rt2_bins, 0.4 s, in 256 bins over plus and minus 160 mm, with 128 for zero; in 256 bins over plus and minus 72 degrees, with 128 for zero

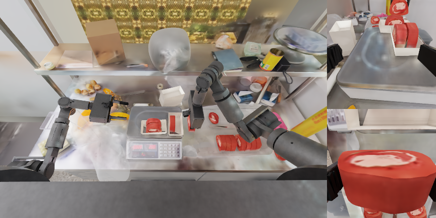R 450 -152 185, 0 0 -100, 100 -2 0, 71. L 522 215 194, 4 -95 -31, -100 -4 0, 96. Base. Camera 62 1 851, 58 0 -81, -1 -100 0

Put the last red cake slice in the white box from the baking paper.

0 147 173 128 128 128 127 69 128 128 128 128 128 128 1 128 128 128
